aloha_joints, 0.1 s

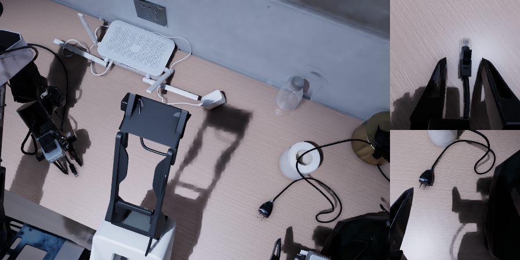R joints -1 0 -4 9 -1 -1, 131 -335 184, 80 -2 -60, -1 -100 3, 101. L joints 6 115 -44 27 -33 147, 163 257 11, -47 -58 -66, -78 63 0, 33. Camera 72 -117 1007, 28 9 -96, 32 -95 0
[0.096, 2.014, -0.777, 0.468, -0.580, 2.571, 0.33, -0.024, -0.008, -0.064, 0.150, -0.010, -0.022, 1.00]

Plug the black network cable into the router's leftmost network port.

[0.096, 2.014, -0.777, 0.468, -0.580, 2.571, 0.20, -0.024, -0.008, -0.064, 0.150, -0.010, -0.022, 1.00]
